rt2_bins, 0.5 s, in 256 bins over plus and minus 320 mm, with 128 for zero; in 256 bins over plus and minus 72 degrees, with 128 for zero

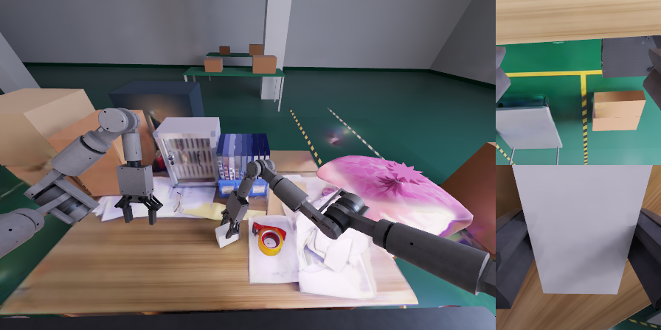R 506 77 91, -18 34 -92, -89 -45 0, 48. L 440 356 274, -42 5 -91, -9 -100 -1, 73. Base. Camera 103 -2 812, 77 -3 -64, -2 -100 2

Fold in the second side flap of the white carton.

0 129 128 127 128 128 128 99 128 128 128 128 128 128 0 128 128 128
